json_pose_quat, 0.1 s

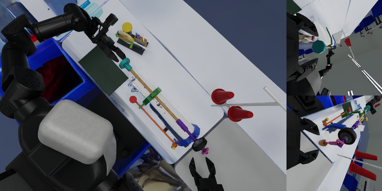R 285 -482 152, 51 52 -69, 71 -70 0, 66. L 351 154 238, -5 -100 2, -40 4 92, 92. Camera 263 -78 1104, 5 5 -100, 71 -70 0
{"right": {"position": [0.285, -0.482, 0.152], "rotation": [0.154, -0.848, -0.354, -0.363], "gripper": 0.066}, "left": {"position": [0.351, 0.154, 0.238], "rotation": [0.701, 0.683, -0.160, 0.129], "gripper": 0.092}}

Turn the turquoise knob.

{"right": {"rotation": [0.154, -0.848, -0.354, -0.362], "gripper": 0.067}, "left": {"position": [0.353, 0.178, 0.236], "rotation": [0.700, 0.684, -0.160, 0.130]}}
